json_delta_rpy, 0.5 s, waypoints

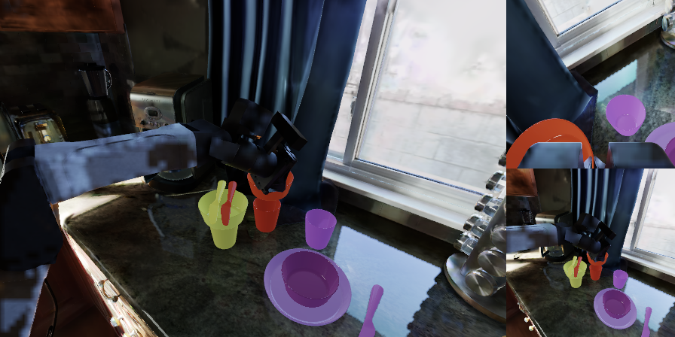R 555 -119 171, 80 -26 -53, -45 -86 -25, 1. Camera 131 -381 490, 68 56 -47, 64 -77 2

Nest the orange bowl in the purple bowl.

{"arm": {"position": {"x": -33.3, "y": -37.0, "z": 63.7}, "rotation": {"roll": -1.3, "pitch": -1.7, "yaw": 0.2}, "grip": 0.00}}
